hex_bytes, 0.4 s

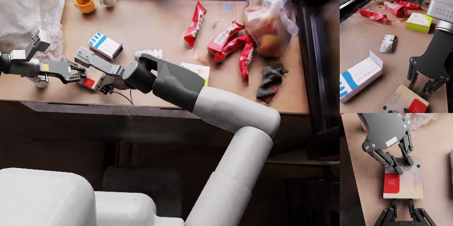R -235 743 351, -61 75 28, 41 0 91, 20. L -304 726 381, 74 64 20, 27 0 -96, 21. Camera 758, 1 95 31, 100 -1 0

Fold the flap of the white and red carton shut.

82B8A463084D8157BD84385E7F57B68177FF7F2B67
